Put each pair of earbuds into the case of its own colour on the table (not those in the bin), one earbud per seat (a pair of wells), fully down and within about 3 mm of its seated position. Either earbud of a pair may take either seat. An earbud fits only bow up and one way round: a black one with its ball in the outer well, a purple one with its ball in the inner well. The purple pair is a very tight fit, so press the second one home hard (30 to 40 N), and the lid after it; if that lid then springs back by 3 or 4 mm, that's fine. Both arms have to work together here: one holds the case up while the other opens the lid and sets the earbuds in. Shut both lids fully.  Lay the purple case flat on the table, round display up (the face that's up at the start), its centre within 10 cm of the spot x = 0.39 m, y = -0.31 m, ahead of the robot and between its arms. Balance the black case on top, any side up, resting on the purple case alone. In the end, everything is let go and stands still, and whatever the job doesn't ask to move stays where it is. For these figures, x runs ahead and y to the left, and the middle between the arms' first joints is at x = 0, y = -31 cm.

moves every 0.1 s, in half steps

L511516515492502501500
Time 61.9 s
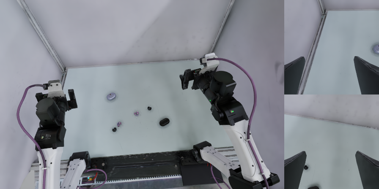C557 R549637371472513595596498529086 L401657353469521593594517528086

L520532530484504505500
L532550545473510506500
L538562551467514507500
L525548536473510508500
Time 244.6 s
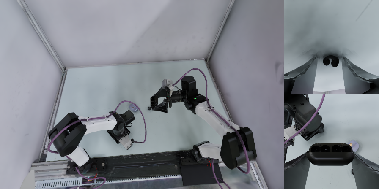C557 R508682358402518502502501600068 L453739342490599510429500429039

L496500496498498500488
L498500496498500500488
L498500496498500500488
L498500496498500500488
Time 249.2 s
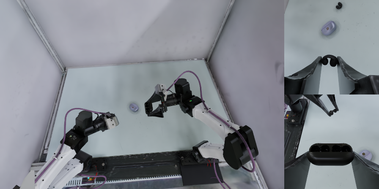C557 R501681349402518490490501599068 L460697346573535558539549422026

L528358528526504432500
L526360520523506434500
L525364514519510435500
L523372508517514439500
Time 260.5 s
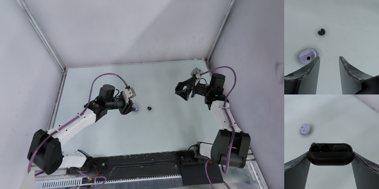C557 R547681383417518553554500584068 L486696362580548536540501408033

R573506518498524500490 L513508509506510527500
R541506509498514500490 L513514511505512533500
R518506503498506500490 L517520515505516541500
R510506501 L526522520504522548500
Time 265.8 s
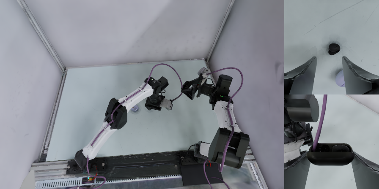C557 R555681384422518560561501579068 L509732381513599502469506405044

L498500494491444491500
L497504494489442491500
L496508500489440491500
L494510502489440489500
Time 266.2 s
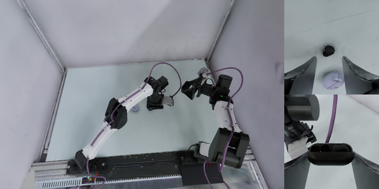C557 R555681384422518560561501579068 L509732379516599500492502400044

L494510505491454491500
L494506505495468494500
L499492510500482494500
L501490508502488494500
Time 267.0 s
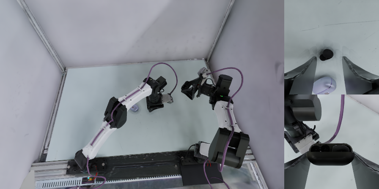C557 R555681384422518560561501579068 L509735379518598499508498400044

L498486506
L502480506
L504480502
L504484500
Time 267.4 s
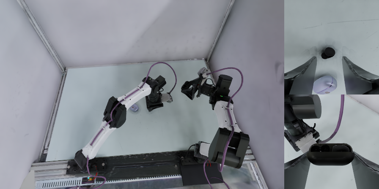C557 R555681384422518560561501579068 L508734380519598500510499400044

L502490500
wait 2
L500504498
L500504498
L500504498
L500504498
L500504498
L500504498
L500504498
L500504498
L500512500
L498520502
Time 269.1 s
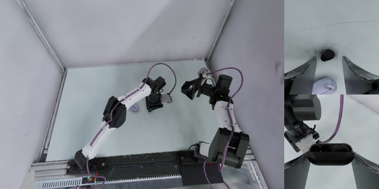C557 R555681384422518560561501579068 L508736380518598500510498400044

L503516506
L502516506
L500514504
L500508504
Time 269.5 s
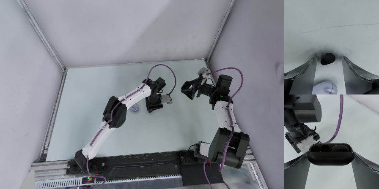C557 R555681384422518560561501579068 L508738380518598500510499400044

L502504504
L502504504
L502504504
L502502504
L502504504
L500504502
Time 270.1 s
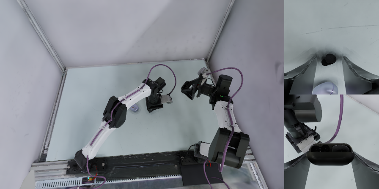C557 R555681384422518560561501579068 L509738380519598501509499400044

hold
L496502500
L496502500
L496502500
L498502500
L498502500498500502494
L498502500498500502494
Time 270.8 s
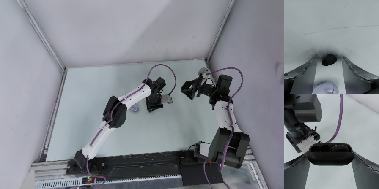C557 R555681384422518560561501579068 L509738381519598501509499400041

L498502500498500502488
L498502500498500502488
L500502500500500500488
L500506498498500502488
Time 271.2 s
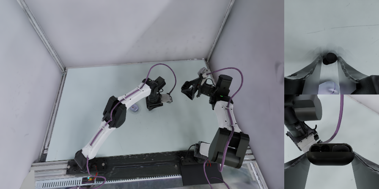C557 R555681384422518560561501579068 L509737381520598502509500400026

L498508496498500502488
L498508496498500502488
L498508496498500502494
L498508496498500502494
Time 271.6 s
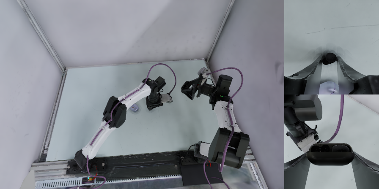C557 R555681384422518560561501579068 L509737381520598502509500400025

L498508496498500502494
L498508496498500502504
L498508496
L498508496
L498508496
L498506496
L498506496
L498506498
L498506498
L498506496
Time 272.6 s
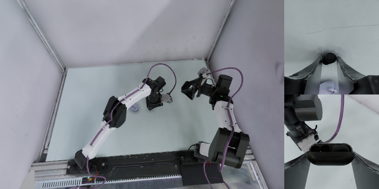C557 R555681384422518560561501579068 L509737381520598502509500400025

L498506498
L498506498
L498506498
L494492496498494504500
L493478491498488506500
L489468491497472508500
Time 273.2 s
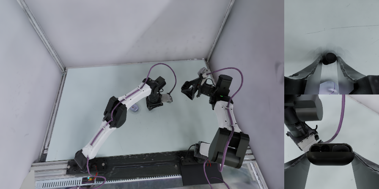C557 R555681384422518560561501579068 L509737381519598501511499401025

L485460491497458510500
L488454497501446508500
L496446504508442505500
L501442508512438501500
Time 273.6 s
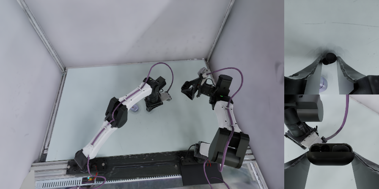C557 R555681384422518560561501579068 L507737378513599499532495405025

L505438512516438497500
L511436513519438493500
L513434511519438491500
L513430509521438490500
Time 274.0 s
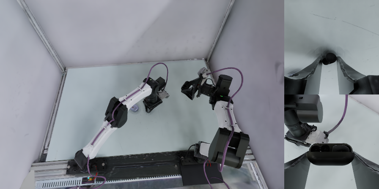C557 R555681384422518560561501579068 L505737377509600502557496418025

L517422507523438488500
L518426505525438488500
L520428506525438486500
L518434505525438486500
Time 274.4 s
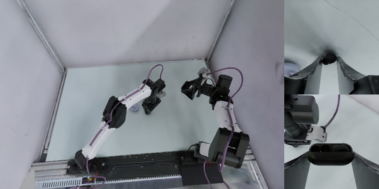C557 R555681384422518560561501579068 L504737373505600504577499436025

L516440505523436486500
L515448507523440488500
L515454509521446488500
L515458511521454490500
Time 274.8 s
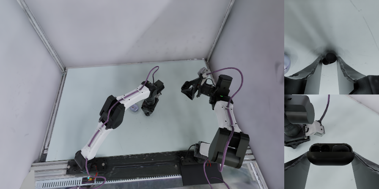C557 R555681384422518560561501579068 L504737371504600509591500459025

L517464511519466490500
L515470511517476491500
L515476511517484493500
L515482509515488493500
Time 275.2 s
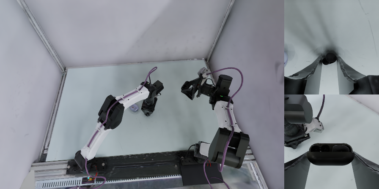C557 R555681384422518560561501579068 L504737371503599511595500469025

L515482509515492493500
L515482509515494493500
L515482509512496495500
L515482509512498495500
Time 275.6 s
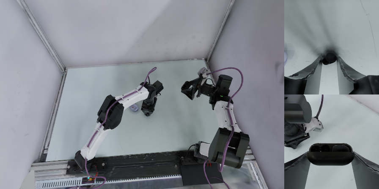C557 R555681384422518560561501579068 L504737371504599512596500471025

L515482509512498495500
L515482509512498495500
L515482509512498495500
L515482509510498495500
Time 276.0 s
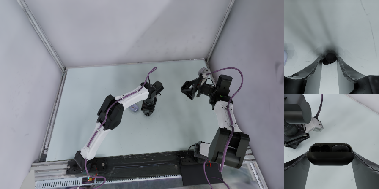C557 R555681384422518560561501579068 L504737371503599512596501471025

L515482509510498495500
L515482509510498495500
L515482509510498495500
L513482509510500495500
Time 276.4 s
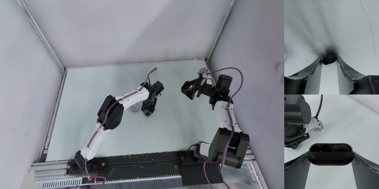C557 R555681384422518560561501579068 L504737371503599514596501472025

L513482511508500495500
L509484511506500495500
L503484510
L499484508
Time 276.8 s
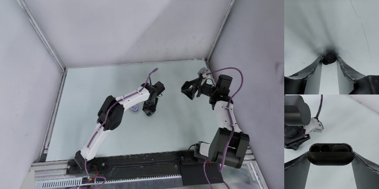C557 R555681384422518560561501579068 L506737371505599516596500472025

L495484508
L496486506
L494486503
L494486502
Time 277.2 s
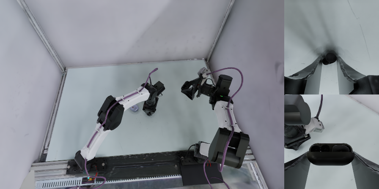C557 R555681384422518560561501579068 L507737372506598517596499472025

L496486500
L494490500
L494496498
L494502498
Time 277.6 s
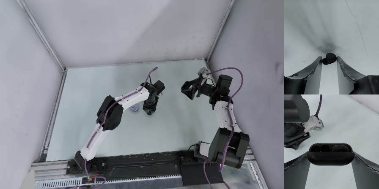C557 R555681384422518560561501579068 L507735372507598518596499472025

L496502500
hold
hold
hold
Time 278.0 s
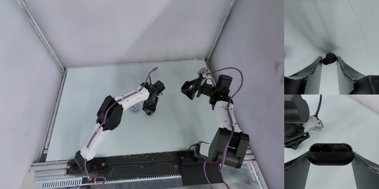C557 R555681384422518560561501579068 L506735372506598517596499471025

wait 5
L500506502
L500508502
L500512502
L500516500
L500520500
L500524500
L498524500
L496524498
L496522498498500502521
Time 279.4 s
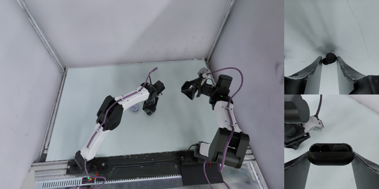C557 R555681384422518560561501579068 L507736372506598518596499471026

L496520498498500502521
L496520498498500502516
L496520498
L496518498
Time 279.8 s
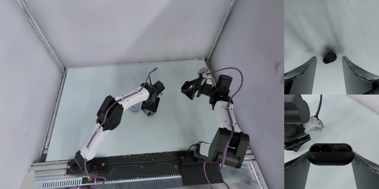C557 R555681384422518560561501579068 L506736372506598518596499471044

L498514498
L498512498
L500500498
L498488496
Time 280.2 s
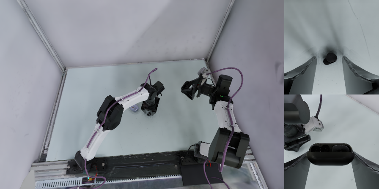C557 R555681384422518560561501579068 L506737372506598518596499471044

L498476498
L500464498
L502466500503540508504
L502474500505580514500
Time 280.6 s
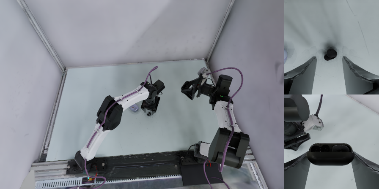C557 R555681384422518560561501579068 L506733373506598518594500465046

L498486496508614523500
L498496494508632529500
L501504488509642533500
L505504488509646533500
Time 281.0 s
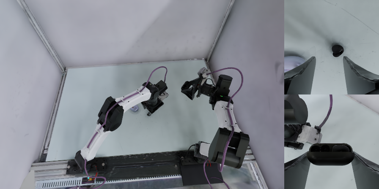C557 R555681384422518560561501579068 L505732373506598518559511420048

L504502494510648531500
L502504496510648531500
L502496500510650529500
L510482503512650525500
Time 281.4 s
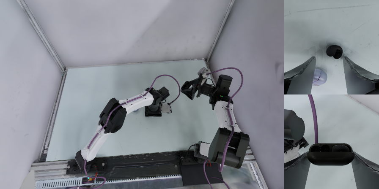C557 R555681384422518560561501579068 L503737372502599514492515401047

L520464506512652519500
L522460506515652517500
L524464498507610517500
L527468490501570516500
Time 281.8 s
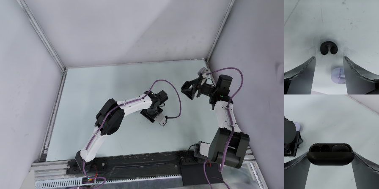C557 R555681384422518560561501579068 L503736373501599515435512425048

L531472484497536514500
L524482478491516517500
L509504469484506525500
L497518460481502531500
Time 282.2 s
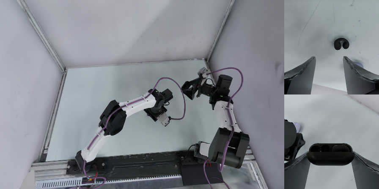C557 R555681384422518560561501579068 L509732374499599515427510432048

L489514461484500527500
L487506463486500519500
L486498471491498511500
L490496477493498507500
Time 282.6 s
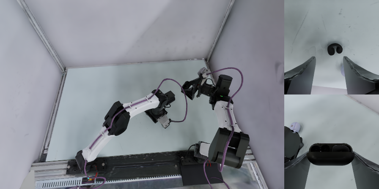C557 R555681384422518560561501579068 L508734371492599511426501433048

L495496482496498506500
L495496482496498506500
L499496484
L503498488
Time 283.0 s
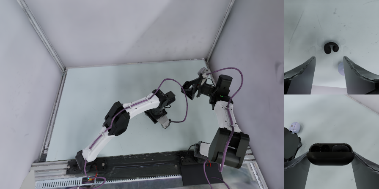C557 R555681384422518560561501579068 L507733369490599510426499432048

L503502492
L498508496
L498508500
L500504502
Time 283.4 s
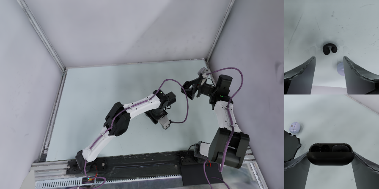C557 R555681384422518560561501579068 L507733369489599509427498432048

hold
hold
hold
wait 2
L502508500500490498500
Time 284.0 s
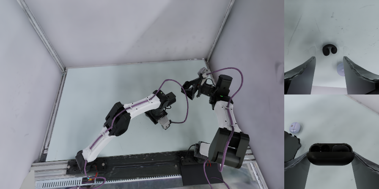C557 R555681384422518560561501579068 L507733368489599509427498432048

L502516500500484498500
L502520500500480498500
L504520500500484498500
L504518500500488498500
